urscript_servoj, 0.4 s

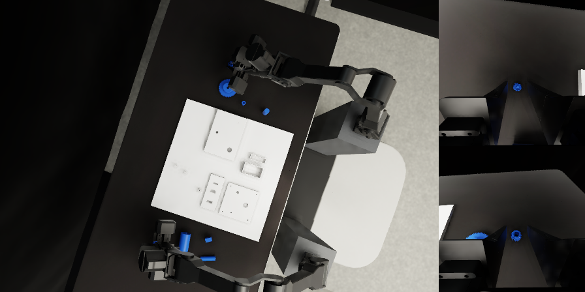R joints -3 113 62 9 1 0, 500 -277 44, 74 -5 -67, -5 -100 1, 36. L joints 14 126 87 -19 0 0, 512 382 19, 51 14 -85, 25 -97 0, 33. Camera 414 40 1196, 2 -4 -100, -93 -38 0
servoj([-0.0495, 1.9689, 1.0760, 0.1583, 0.0090, -0.0058]) # right
rq_move(149) # right
servoj([0.2528, 2.1951, 1.5152, -0.3350, -0.0049, -0.0004]) # left
rq_move(156) # left

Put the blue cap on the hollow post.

rq_move(151) # right
servoj([0.2528, 2.1984, 1.5129, -0.3308, -0.0048, -0.0004]) # left
rq_move(250) # left
